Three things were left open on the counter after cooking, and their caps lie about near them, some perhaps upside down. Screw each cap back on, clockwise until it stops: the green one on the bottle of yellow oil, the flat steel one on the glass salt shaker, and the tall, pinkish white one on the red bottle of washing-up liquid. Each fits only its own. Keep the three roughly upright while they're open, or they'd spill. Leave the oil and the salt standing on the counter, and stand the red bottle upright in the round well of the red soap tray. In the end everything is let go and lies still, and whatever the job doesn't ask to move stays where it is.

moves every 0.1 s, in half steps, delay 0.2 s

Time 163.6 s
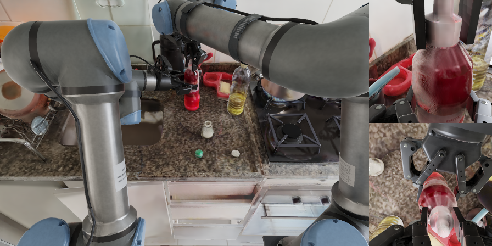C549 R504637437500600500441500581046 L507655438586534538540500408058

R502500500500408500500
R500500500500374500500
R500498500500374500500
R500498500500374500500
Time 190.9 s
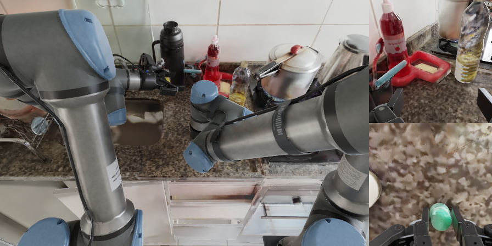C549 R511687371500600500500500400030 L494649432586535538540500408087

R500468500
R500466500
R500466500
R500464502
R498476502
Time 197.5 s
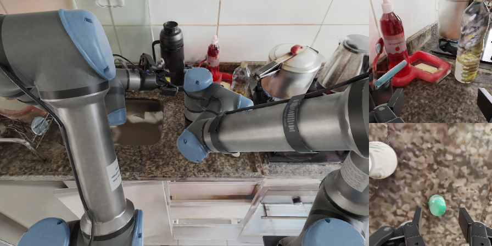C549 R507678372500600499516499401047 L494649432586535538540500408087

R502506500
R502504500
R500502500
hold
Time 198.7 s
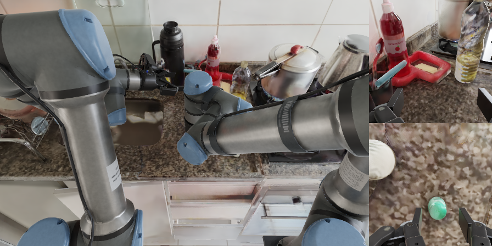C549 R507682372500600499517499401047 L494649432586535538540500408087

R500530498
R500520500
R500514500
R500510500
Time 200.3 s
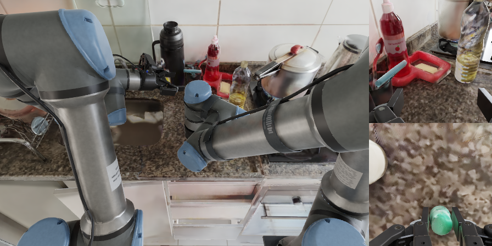C549 R507687372501600499517499401030 L494649432586535538540500408087

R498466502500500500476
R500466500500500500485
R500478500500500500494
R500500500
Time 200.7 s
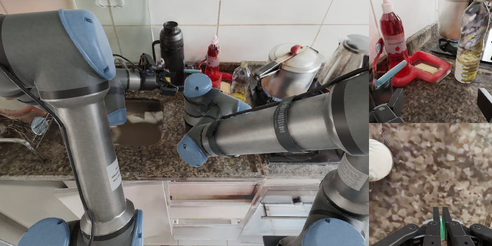C549 R507681372501600499517499401000 L494649432586535538540500408087

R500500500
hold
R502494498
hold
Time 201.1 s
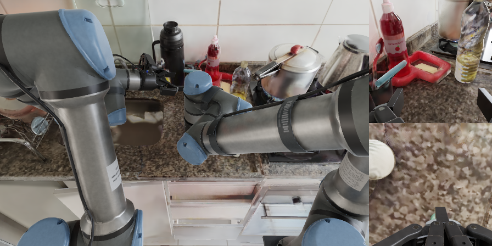C549 R507680372501600499517499401000 L494649432586535538540500408087

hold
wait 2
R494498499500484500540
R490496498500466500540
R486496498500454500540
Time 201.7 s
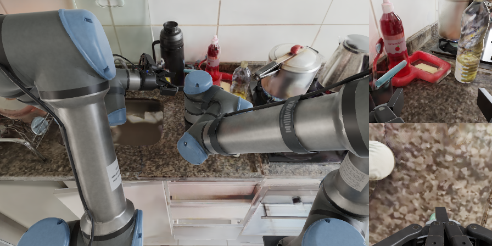C549 R507679372501600499518499402000 L494649432586535538540500408087

R488498498500456500535
R492498499500472500522
R492500499500474500509
R492500499500472500500
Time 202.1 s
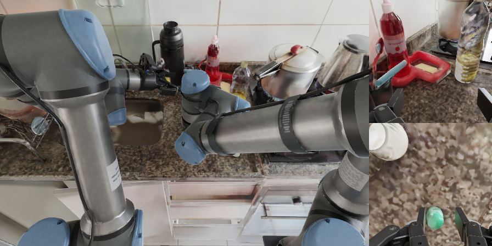C549 R505679371501600499544499410046 L494649432586535538540500408087

R490500498500468500500
R490500498500472500500
R492500499500476500500
R492502499500476500500
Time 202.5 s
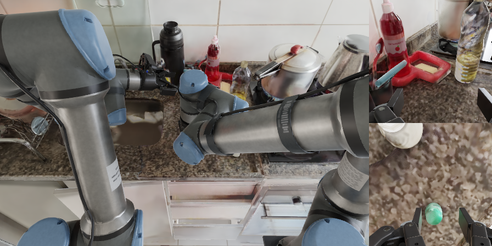C549 R503678371501600499558499419048 L494649432586535538540500408087

R494502499500480500500
R494502499500480500500
R494500499500482500500
R492502499500480500500
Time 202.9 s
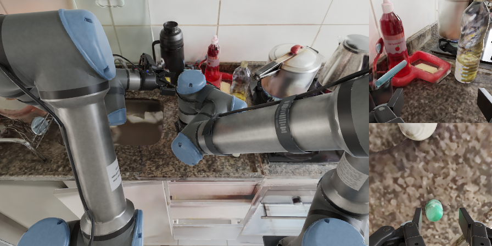C549 R502678371501600499569499427048 L494649432586535538540500408087

R492502499500482500500
R494502499500482500500
R494502499500482502500
R494502499500482500500
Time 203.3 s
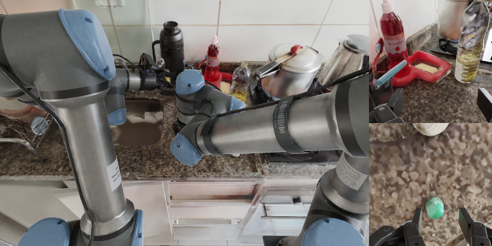C549 R501678371501600500577499436048 L494649432586535538540500408087

R494502499500480500500
R496504497500482500500
R494504499500482500500
R496504497500488500500
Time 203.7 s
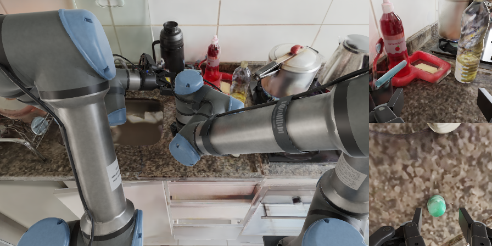C549 R500678370500600500584500445048 L494649432586535538540500408087

R498502498
hold
hold
hold
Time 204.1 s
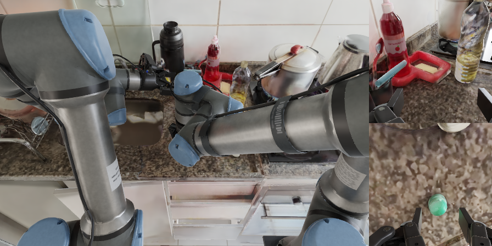C549 R500679370500600500586500450048 L494649432586535538540500408087

R500508500
R500516502
R500522502
R500516502
R502514500
R502514500
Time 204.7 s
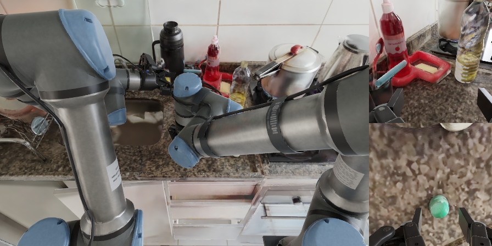C549 R499681370500600500587500450048 L494649432586535538540500408087

R502516500
R502514500
R502514500
R502512500
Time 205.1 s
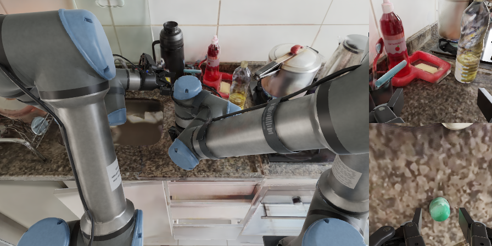C549 R499683370500600500587500450048 L494649432586535538540500408087

R502512500
R502510500
R502510500
R502510500
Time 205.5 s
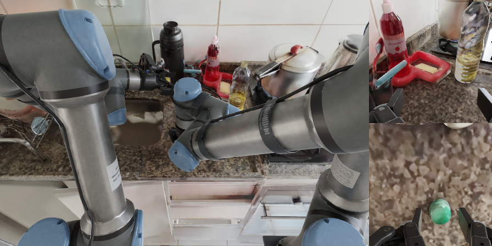C549 R499685371500600500587500450048 L494649432586535538540500408087

R502510500
R502508500
R502508500
R502508500
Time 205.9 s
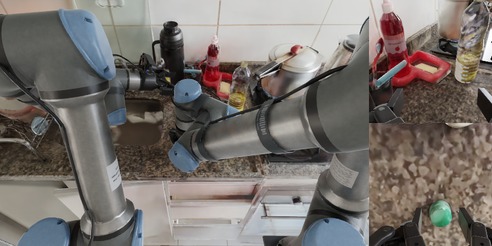C549 R499686371500600500587500450048 L494649432586535538540500408087

R502508500
R502508500
R502508500
R502508500
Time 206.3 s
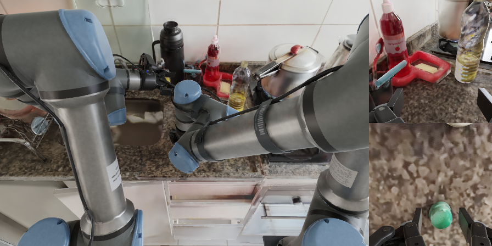C549 R499687371500600500587500450048 L494649432586535538540500408087

R502508500
R502506500
R502504500
R502502500500502500460
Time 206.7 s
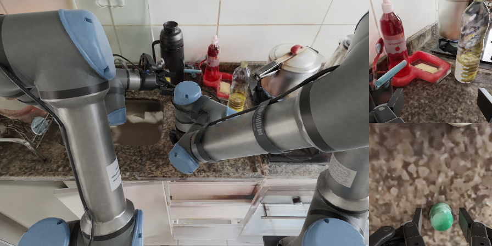C549 R499688371500600500587500450048 L494649432586535538540500408087

R502502500500502500460
R502504500500500500460
R500502500500500500468
R500502500500500500470
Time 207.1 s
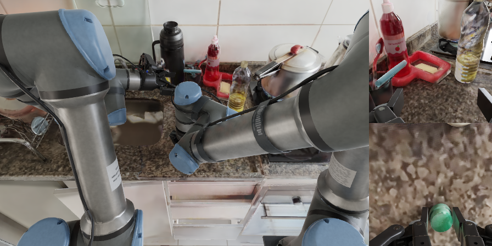C549 R500688371500600500586500449031 L494649432586535538540500408087

R500502500500500500470
R500502500500500500470
hold
hold
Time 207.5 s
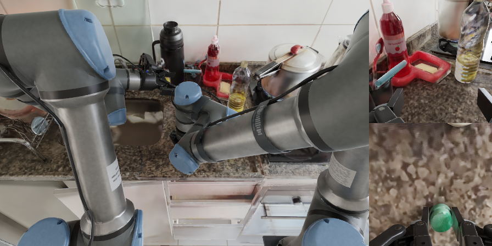C549 R500688371500600500587500450030 L494649432586535538540500408087

hold
R500496498
R500488498
R500488498
R500492500
R498498502
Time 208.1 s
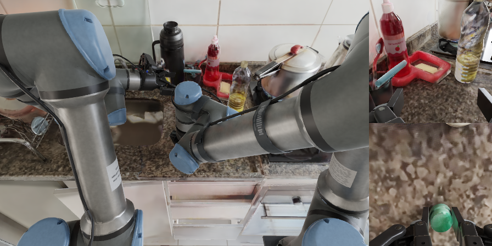C549 R500687370500600500586500450030 L494649432586535538540500408087

hold
R498498502
R498498502
hold
R498486502
R500476500
R500466500
R500468500
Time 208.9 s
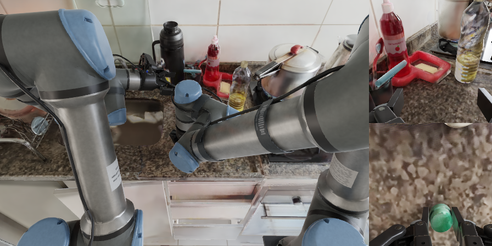C549 R500685371500600500586500449030 L494649432586535538540500408087

R500466500
R500468500
R500478500
R500490500
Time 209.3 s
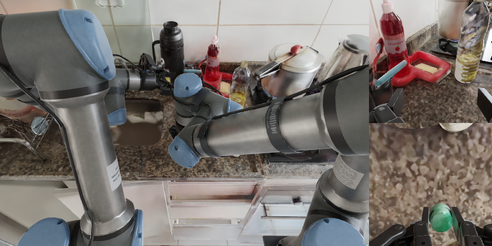C549 R500679371500600500586500449030 L494649432586535538540500408087

hold
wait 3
R502492511
R509470542
R520438589
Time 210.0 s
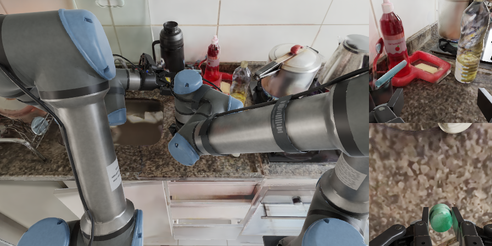C549 R500678371500600500586500449030 L494649432586535538540500408087

R541404631
R569376659
R602352669
R633338664
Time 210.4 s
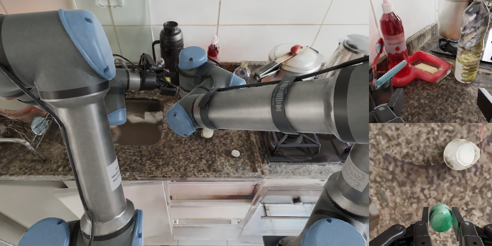C549 R506663391500600500586500449030 L494649432586535538540500408087

R654334646
R663342619
R655358587
R630388558
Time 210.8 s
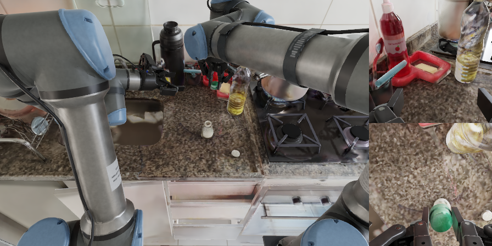C549 R529636416500600500586500449030 L494649432586535538540500408087

R584430531
R538470513
R508496503
hold
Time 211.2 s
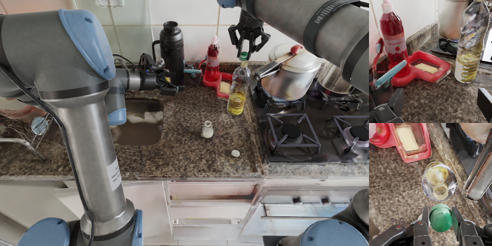C549 R550617426500600500586500449030 L494649432586535538540500408087

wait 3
L526500501500504500500
L589500502500514500500
L671504496500528500500
L724506484500536500500
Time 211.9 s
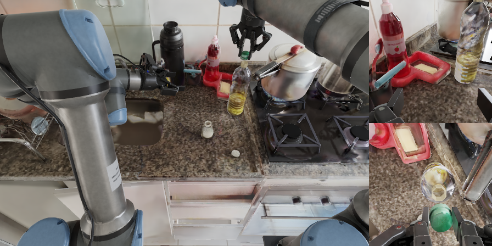C549 R550618426500600500586500449030 L499649432587534535538500407087

L725508470500534500500
L664506469500524500500
L583504480500512500500
L521502494
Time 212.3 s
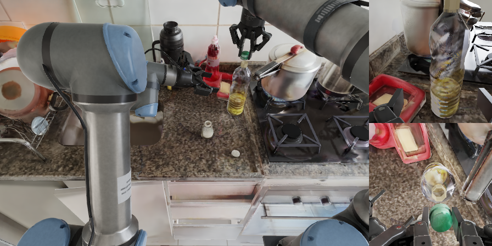C549 R550618426500600500586500449030 L537650428592534517518500402087

hold
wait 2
R505504507 L510502502
R510510514 L520502504
R513518519 L530500505
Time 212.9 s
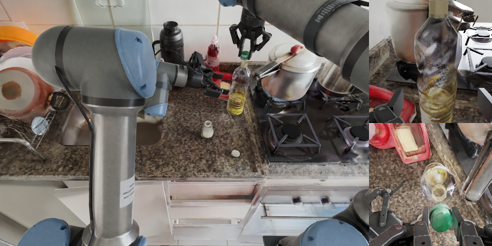C549 R550618427500600500586500449030 L540650428593534516517500401087

R511522516 L530500505
R506516509 L520500504
R504518503 L518500501
R502520500 L518500501
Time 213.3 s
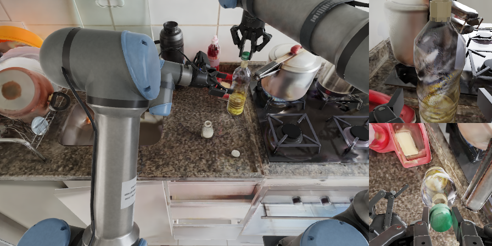C549 R552621430500600500586500450030 L545650429593534515517500401087

R502520500 L520500502
R502516498 L518500503
R502512498 L518500503
R502512498 L520500504
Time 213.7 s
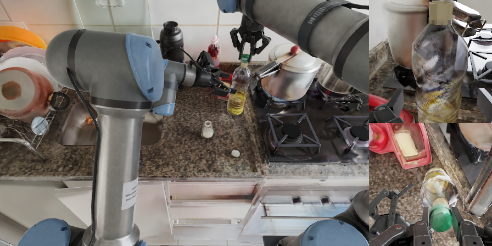C549 R552623430500600500586500450030 L548650429593534516517500401087

R502508498 L514500501
R502508498 L512500500
R502508498 L510500502
R502508498 L514500502
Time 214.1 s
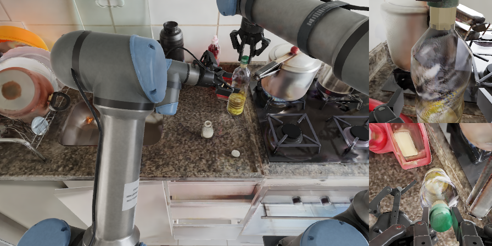C549 R552625430500600500586500450030 L550650430593534516517500401087

R502510498 L512500502
R502508498 L512500500
R502506498 L506500501
R502506498 L506500499
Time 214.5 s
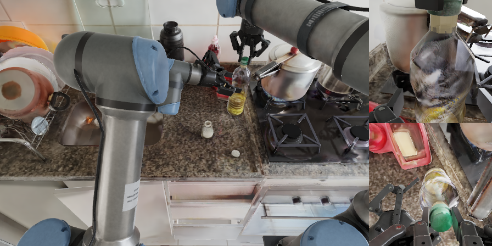C549 R552626430500600500586500450030 L552650430593534516517500401087

R502506498 L506500501
R502506498 L508500499
R502506498 L508500501
R502504498 L508500499
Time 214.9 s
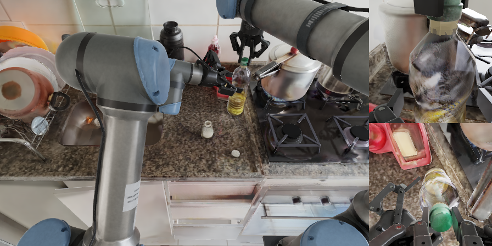C549 R552626430500600500586500450030 L553650430593534516517500401087

R502506498 L508500501
R502506498 L506500499
R502506498 L506502501
R502504498 L506500499
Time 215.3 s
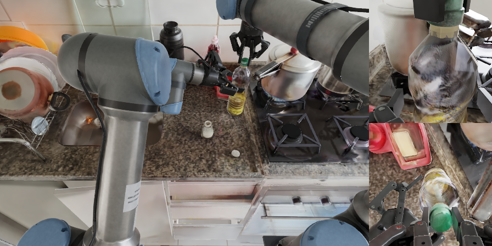C549 R552627430500600500586500450030 L555650431593534516517500401087

R500504498 L506500501
R500504500
R500506500
R500506500
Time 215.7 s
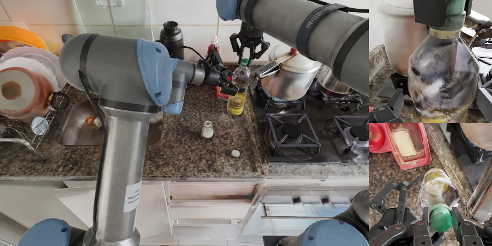C549 R552628430500600500586500449030 L555650431593534516517500401087

R500506500
R500506498
R500506498
R500506498
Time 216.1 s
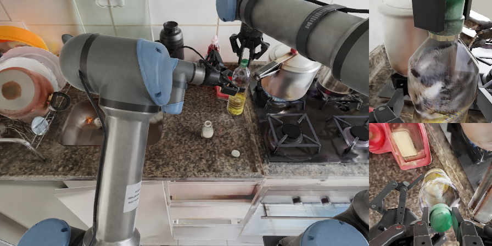C549 R552628430500600500586500449030 L555650431593534515516500401087

R500504498
R500504498
R500504498
R500504498
R500504498
R500504498
R500504498
R500504498
R500504498
R500504498
R500504498
R500504498
R500504498 L500500500500500500485
R500504498 L500500500500500500485
R500504498 L500500500500500500479
